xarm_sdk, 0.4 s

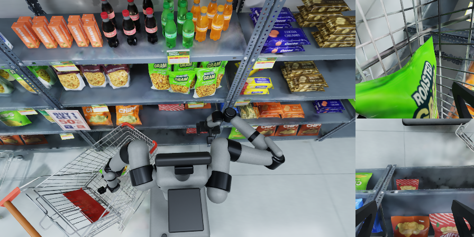R 304 -177 -16, -1 3 -100, 1 100 3, 89. L 161 500 -372, 57 51 -64, 47 44 77, 90. Camera -186 31 1043, 49 -3 -87, -5 -100 1
right.set_servo_cartesian([304.4, -177.3, -15.5, 178.5, -0.5, 179.4])
right.set_gripper_position(842)
left.set_servo_cartesian([161.1, 499.7, -371.7, 129.9, 0.7, 132.4])
left.set_gripper_position(849)

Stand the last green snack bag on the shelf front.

left.set_servo_cartesian([162.0, 497.4, -362.3, 127.5, 0.6, 132.4])
left.set_gripper_position(850)
